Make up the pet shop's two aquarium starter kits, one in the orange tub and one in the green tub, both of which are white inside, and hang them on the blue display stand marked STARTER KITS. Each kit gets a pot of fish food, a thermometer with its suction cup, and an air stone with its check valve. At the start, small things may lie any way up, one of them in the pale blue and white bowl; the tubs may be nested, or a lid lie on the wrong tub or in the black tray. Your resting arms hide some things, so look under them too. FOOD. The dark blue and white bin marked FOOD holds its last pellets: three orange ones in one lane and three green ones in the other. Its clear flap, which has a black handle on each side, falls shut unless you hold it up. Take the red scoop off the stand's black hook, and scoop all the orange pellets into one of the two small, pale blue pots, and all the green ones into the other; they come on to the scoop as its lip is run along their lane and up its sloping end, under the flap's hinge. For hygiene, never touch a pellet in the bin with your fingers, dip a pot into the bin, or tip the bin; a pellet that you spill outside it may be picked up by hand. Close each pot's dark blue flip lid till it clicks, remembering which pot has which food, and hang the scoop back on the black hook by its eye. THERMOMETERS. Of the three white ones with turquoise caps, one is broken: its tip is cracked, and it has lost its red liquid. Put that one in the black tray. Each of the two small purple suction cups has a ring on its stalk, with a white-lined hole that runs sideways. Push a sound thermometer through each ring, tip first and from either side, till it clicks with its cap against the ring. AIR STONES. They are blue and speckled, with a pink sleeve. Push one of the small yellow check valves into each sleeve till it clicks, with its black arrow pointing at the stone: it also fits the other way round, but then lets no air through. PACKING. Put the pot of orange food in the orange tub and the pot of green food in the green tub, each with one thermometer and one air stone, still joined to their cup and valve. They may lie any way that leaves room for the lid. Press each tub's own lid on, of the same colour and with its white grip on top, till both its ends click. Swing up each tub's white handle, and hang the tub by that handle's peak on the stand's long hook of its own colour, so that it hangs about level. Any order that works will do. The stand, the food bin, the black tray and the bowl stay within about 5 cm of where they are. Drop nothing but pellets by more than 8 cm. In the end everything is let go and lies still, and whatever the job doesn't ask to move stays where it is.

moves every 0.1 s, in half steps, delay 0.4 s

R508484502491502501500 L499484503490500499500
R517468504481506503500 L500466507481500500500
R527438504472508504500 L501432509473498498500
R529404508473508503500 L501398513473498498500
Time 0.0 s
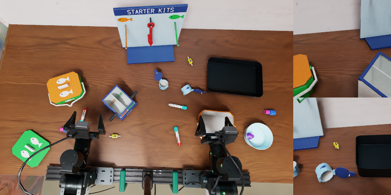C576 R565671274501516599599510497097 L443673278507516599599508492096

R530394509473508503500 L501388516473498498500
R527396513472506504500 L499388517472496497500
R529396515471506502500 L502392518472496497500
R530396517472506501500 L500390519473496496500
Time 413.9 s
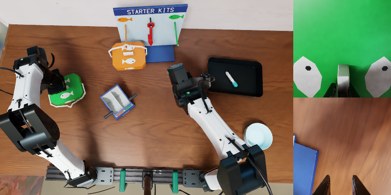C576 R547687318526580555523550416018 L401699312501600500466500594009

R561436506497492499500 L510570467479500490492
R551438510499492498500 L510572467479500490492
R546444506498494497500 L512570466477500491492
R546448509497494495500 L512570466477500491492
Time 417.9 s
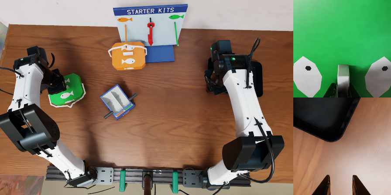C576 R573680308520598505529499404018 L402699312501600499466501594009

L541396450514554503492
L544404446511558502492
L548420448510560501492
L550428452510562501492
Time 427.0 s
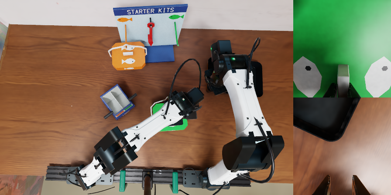C576 R572680308520598505529499404018 L528699279498600501506501400009

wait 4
L500502500500500500514
L499502498500500500512
L499500498500500500509
L497496499
L497496502
L498496504
L497478502
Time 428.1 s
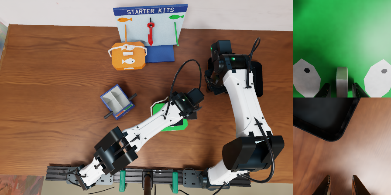C576 R572680308520598505529500404018 L528700279499600501506501400020

L497458502
L491442497
L491430497505498492500
R479504501 L470438479506494491500
R456508502 L451442465506492491500
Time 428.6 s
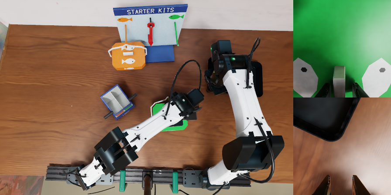C576 R572680308520598505529500404018 L527699278497600500506500400020

R456508502 L455456467505492492500
R439514501 L455468467505490492500
R431520499 L446478461503490493500
R421524499 L437478453502488496500
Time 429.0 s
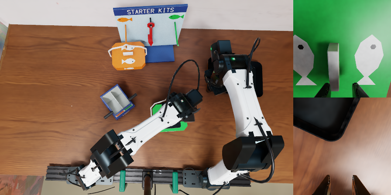C576 R571680308519598506529500404018 L523695275495600498506499400020

R419528495 L439472456503488493500
R425528494498506497500 L438474459505486492500
R425524494499506498500 L434476457505486492500
R445520495501506497500 L452480469503488493500
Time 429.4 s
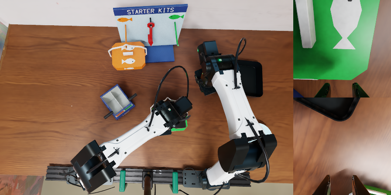C576 R561681308519598507531501405018 L513692268495600499510499400020

R446520494501508497500 L449480473504486495500
R441520490500506496500 L441484471502486496500
R432524487498506497500 L431484466502484496500
R432524482 L427480468504484495500
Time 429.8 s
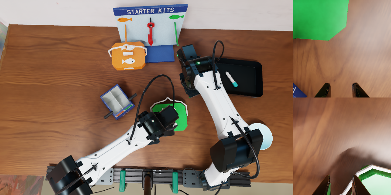C576 R548684307518598507532500405018 L501690260496600499515500401020

R438522481500506496500 L421482472502480496500
R438520478500506496500 L418484472502480496500
R454518484498506497500 L438486481502484496500
R459518484498506497500 L439486482501484497500
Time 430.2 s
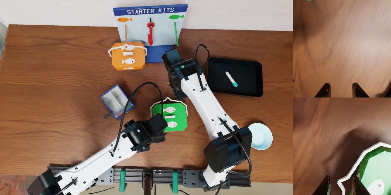C576 R537686305518598507531501405018 L492689254497600500519500402020

R459518484 L430488483502482499500
R448520479 L420488480502482499500
R463518483 L418486484502482496500
R483514492 L416486487501484497500
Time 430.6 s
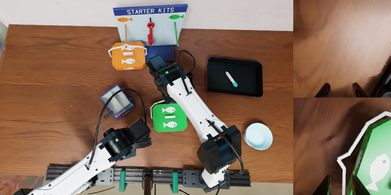C576 R528688302519598507531501405018 L480687249497600500525501403020

R497510499 L417488489502486499500
R500510500 L420488497502488499500
R499510498 L418488502502488499500
R499512498 L417488508500490500500
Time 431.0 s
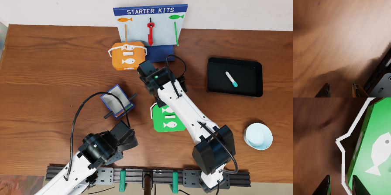C576 R521689299519598507530501405018 L468685246498600500536501407020

R499510498 L438490504500498500500
R500504500 L442488513501500497500
L436484527502496499500
L433482536502494499500
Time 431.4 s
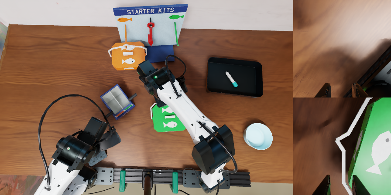C576 R520689299519598507529501404018 L453683246498600500550501413020

L438476552503494498500
L442472566506492498500
L447472572509492499500
L458474579509490499500
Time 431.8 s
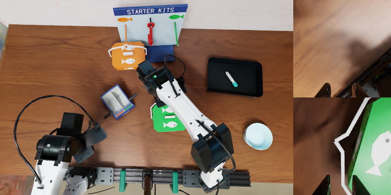C576 R520690299520598505528500404018 L441682248497600498559500419020

L466476581507490500500
L473476577507490500500
L477478567507488500500
L482480550509488499500
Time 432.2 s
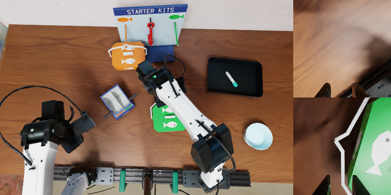C576 R520690299520598505528500404018 L431680257498600496566498425020

L485482543509488499500
L488482541507490500500
L491482541507490500500
L492484539507490500500
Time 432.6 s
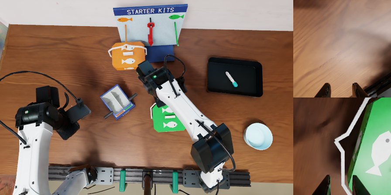C576 R520690299520598506528500404018 L427679267498600495568498427020

L494484535509490499500
L493484533509492499500
L493484533507492500500
L494486535507494500500
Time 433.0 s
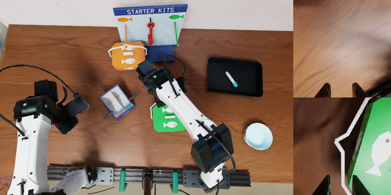C576 R520690299520598506528500404018 L426678272498600495571498429020

L495486529507494500500
L497486521507494500500
L497486518507496500500
L496486517507496500500
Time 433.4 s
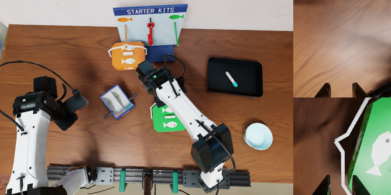C576 R520690299520598506528500404018 L425678275498600496572498431020

L496486517507496500500
L495486518507496500500
L497490514506498498500
L500496507
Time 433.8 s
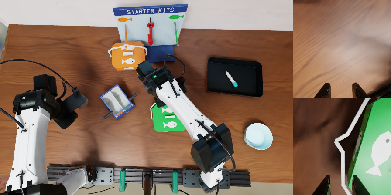C576 R520690299520598506528500404018 L425678275498600496573498432020

L502498503
hold
hold
hold
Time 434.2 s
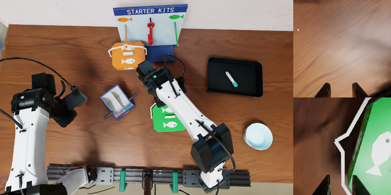C576 R520690299520598506528500404018 L424676277498600498574501432020

hold
hold
hold
R500512500
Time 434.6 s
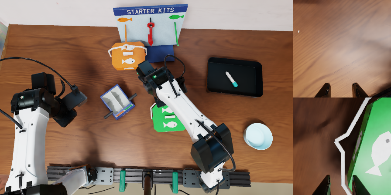C576 R520690299520598506528500404018 L425676278498600499574500432020

R500524500
R500540500500498500500
R504554495
R509556487495498496500
R510552486495498496500
R510536489495498496500
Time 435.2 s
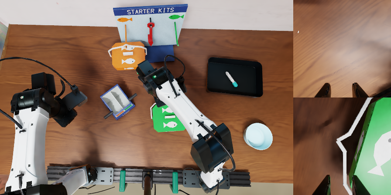C576 R520691300519598507528501404018 L425676278499600499574500433020

R510532489495498496500
R509532492
R509530492
R510530489
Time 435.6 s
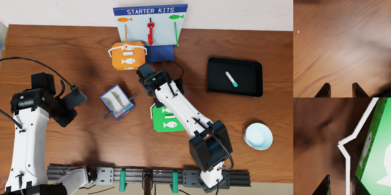C576 R520697300519598507528501404018 L425676278499600499574500433020

R511530491
R511528491
R512530490
R512530490
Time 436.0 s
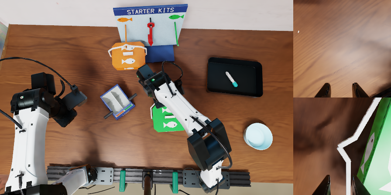C576 R520700300519598507528501404018 L425676278499600499574500433020

R512526490
R511520491
R511516491
R512516492
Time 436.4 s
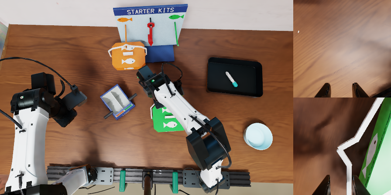C576 R520702300519598507528501404018 L425676278499600499574500433020

R511516491
R512516492
R510510494
R506506498
R503502498
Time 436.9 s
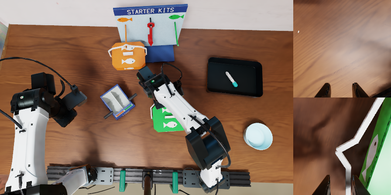C576 R520703300520598507528501404018 L425676278499600499574500433020

hold
hold
hold
R502500499500500500483
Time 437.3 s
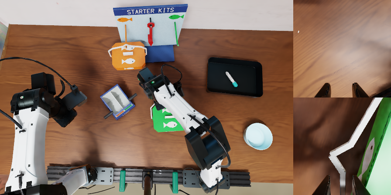C576 R521705299521598506530499404018 L425676278499600499574500433020

R502500499500500500483
hold
hold
hold
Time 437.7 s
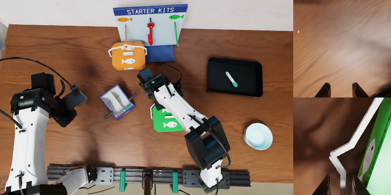C576 R521705299521598506530499405011 L425676278499600499574500433020

R499490498511500502497
R499484498523500502497
R503474498534500502497
R505466497540502500497
R503464493545502500497
R505462492548502500497
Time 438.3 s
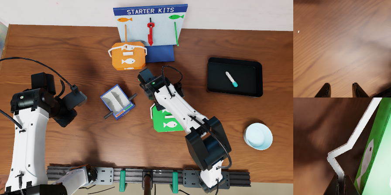C576 R521705298520598506530500404005 L425676278499600499574500433020

R505462490548502500497
R506464487545504500497
R506466484545504500497
R507466481548504500497
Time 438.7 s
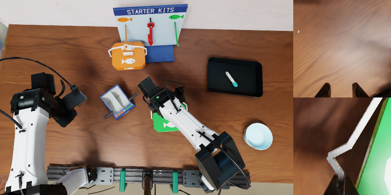C576 R521701298517594531530525408005 L425676278499600499574500433020

R508466479550506501497
R509468477549506502497
R508470476546506501497
R508474476545506500497
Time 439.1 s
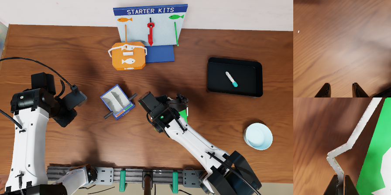C576 R521696296515582555530549418005 L425676278499600499574500433020

R509474473546506501497
R509476470546506501497
R509470470543504501497
R510464472538504500497
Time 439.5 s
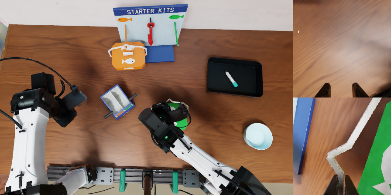C576 R521691293514564576529570435005 L425676278499600499574500433020

R511446476533504500497
R510426482533504500497
R512408507533508500497
R513402527533510500497
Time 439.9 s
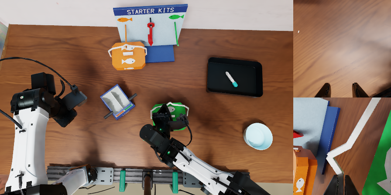C576 R521688289513544589527584454005 L425676278499600499574500433020

R521408555533516496497
R529412579531520492497
R530432588525522487497
R519440590522518486497
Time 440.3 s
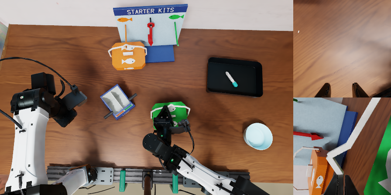C576 R521680287512528595524592470005 L425676278499600499574500433020

R506444577520514490497
R503454579521512491497
R501462587522510493497
R500468578517508494497
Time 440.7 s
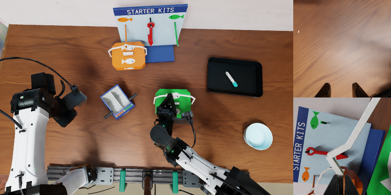C576 R525671296520514597521596482005 L425676278499600499574500433020

R497472580510504494497
R491466586511502498497
R490462587513500501497
R488462586513496501497
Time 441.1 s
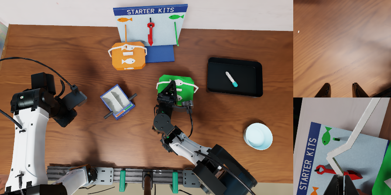C576 R529668310532501595522597491005 L425676278499600499574500433020

R488464581511494502497
R486462575511492502497
R485464562509492503497
R484466553508490502497
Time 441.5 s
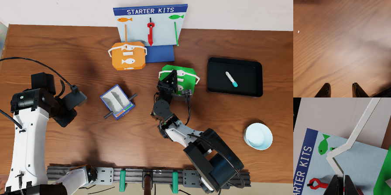C576 R530668320537499593525596491005 L425676278499600499574500433020

R484464549509490503497
R485464547509492503497
R485464543509492503497
R486462537509492503497
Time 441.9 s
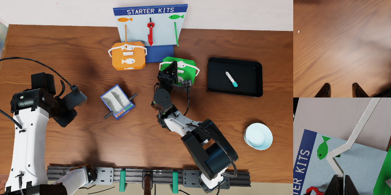C576 R531668329539498592525596491005 L425676278499600499574500433020

R486462537509492503497
R488462536509492503497
R488462536509492503497
R488464529509492503497
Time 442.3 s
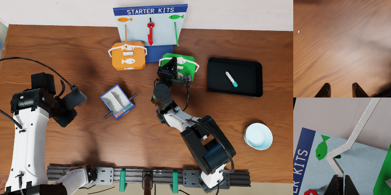C576 R531668334538498592525596491005 L425676278499600499574500433020

R487464525509492503497
R485464521509494503497
R487462520510494505497
R487462520510494505497
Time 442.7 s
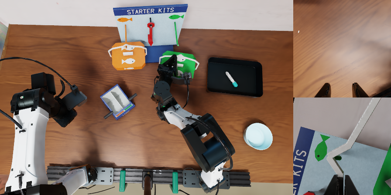C576 R531668337538498593526596491005 L425676278499600499574500433020

R486462519510494505497
R488468515508494505497
R494480509504496502497
R498488504
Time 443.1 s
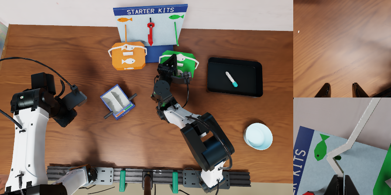C576 R531668338537498593526596492005 L425676278499600499574500433020

R501490502
R500490500
R500492500
R500492500
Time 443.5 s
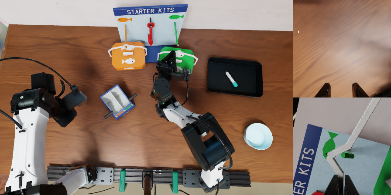C576 R529665340535496593524597495005 L425676278499600499574500433020

R502494499
R502494499
R502494499
R502494499
R502494499
R502494499
R502494499
R502494499
R501494497
R501494497
R501496497
R502496499
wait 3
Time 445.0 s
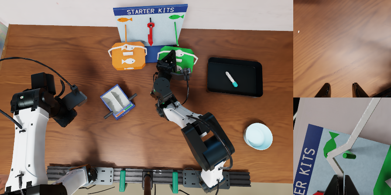C576 R529665340535496594524597495005 L425676278499600499574500433020

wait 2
R498500508
R497498518
R497496533
R495498541
R494512542
R489530543495498496497
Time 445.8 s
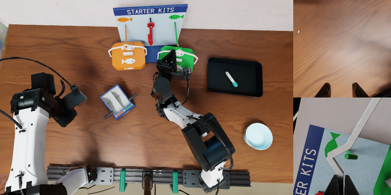C576 R529664340535496594524597496005 L425676278499600499574500433020

R488546544492496495497
R488550544491496494497
R487546539492496495497
R488542536493496497497
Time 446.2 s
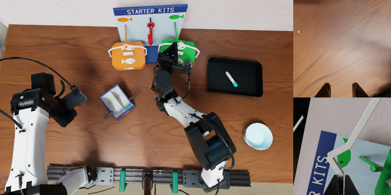C576 R530658345537493593522598499005 L425676278499600499574500433020

R488544526493496497497
R490548521492496495497
R491558515492498495497
R490564514492498495497
